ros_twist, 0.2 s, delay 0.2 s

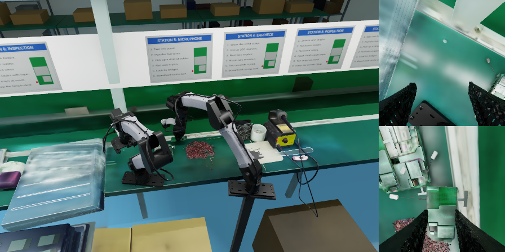R 277 125 44, -12 12 -98, 99 5 -12, 43. L 117 364 87, 26 23 -94, 67 -74 0, 79. Camera -668 -41 902, 77 9 -63, 11 -99 0

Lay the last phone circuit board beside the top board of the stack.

right_twist: {linear: {x: -0.064, y: 0.068, z: -0.040}, angular: {x: 0.08, y: -0.07, z: 0.19}}
right_gripper: {position: 0.032}
left_twist: {linear: {x: 0.000, y: 0.000, z: 0.000}, angular: {x: 0.00, y: 0.00, z: 0.00}}
left_gripper: {position: 0.080}
